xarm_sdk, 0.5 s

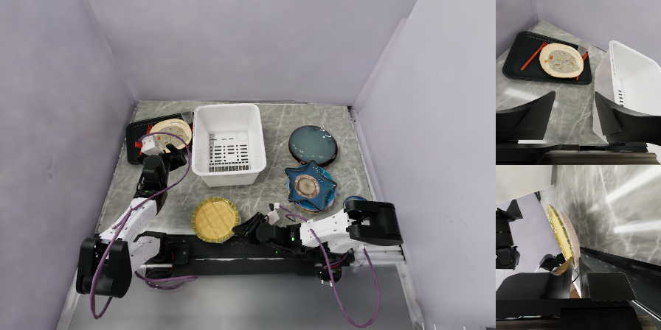R 76 26 60, 51 68 -53, -30 -43 -85, 13. L 343 292 161, 96 10 -25, 19 -93 33, 86. Camera -174 17 959, 51 -3 -86, -1 -100 3
right.set_servo_cartesian([76.3, 26.1, 60.3, -121.9, -1.0, -36.5])
right.set_gripper_position(132)
left.set_servo_cartesian([343.5, 291.8, 160.8, 127.7, -65.5, 61.1])
left.set_gripper_position(850)

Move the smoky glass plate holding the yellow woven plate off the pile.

right.set_servo_cartesian([90.0, 16.6, 42.6, -120.9, -3.4, -40.0])
right.set_gripper_position(0)
